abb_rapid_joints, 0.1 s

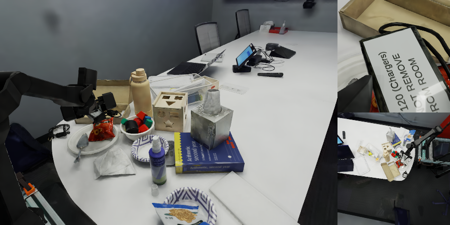R joints 33 102 67 -5 -22 -22, 373 316 162, 40 69 -60, 89 -46 6, 49. Camera 67 -349 538, 65 55 -53, 62 -78 -4
MoveAbsJ [32.8,102.3,67.1,-5.3,-21.7,-21.6], vmax, fine, tool0;
g_MoveTo 48.7;

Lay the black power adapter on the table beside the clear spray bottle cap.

MoveAbsJ [29.3,90.4,53.1,-3.7,-19.9,-20.0], vmax, fine, tool0;
g_MoveTo 6.9;
